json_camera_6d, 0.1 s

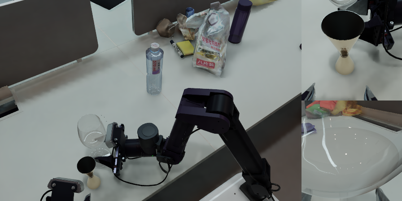R -173 156 798, -99 5 9, 2 -76 65, 63. L -191 253 665, 13 -30 95, 99 12 -10, 49. Camera 768, 0 -65 -76
{"right": {"position": [-0.173, 0.156, 0.798], "rotation": [-0.103, -0.645, -0.757, 0.021, -0.762, 0.647], "gripper": 0.063}, "left": {"position": [-0.191, 0.253, 0.665], "rotation": [0.085, -0.948, -0.308, 0.987, 0.122, -0.103], "gripper": 0.049}}

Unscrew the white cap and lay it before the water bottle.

{"right": {"position": [-0.150, 0.151, 0.794], "rotation": [-0.168, -0.644, -0.747, 0.022, -0.760, 0.650], "gripper": 0.064}, "left": {"position": [-0.190, 0.253, 0.665], "rotation": [0.085, -0.948, -0.308, 0.987, 0.122, -0.103], "gripper": 0.050}}
